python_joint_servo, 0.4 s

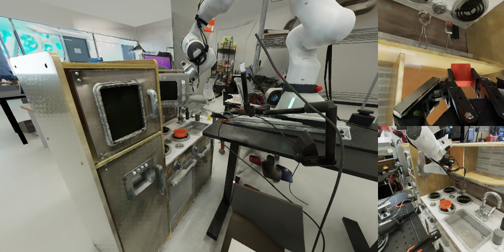R joints 33 30 -13 -119 147 154 -152, 629 231 292, 67 44 -60, -55 84 0, 30. Camera 41 832 428, 53 -76 -38, -82 -57 0
arm.servo_j([0.569, 0.519, -0.233, -2.084, 2.570, 2.696, -2.657])
arm.gripper.move(0.030)

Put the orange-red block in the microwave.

arm.servo_j([0.600, 0.591, -0.238, -1.987, 2.643, 2.717, -2.670])
arm.gripper.move(0.000)
